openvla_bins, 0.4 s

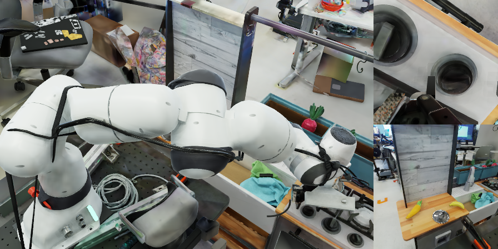R 391 267 1177, -3 70 71, -99 -10 6, 58. Camera 1061, 0 -71 -70

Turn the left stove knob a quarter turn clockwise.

128 128 128 128 128 128 175
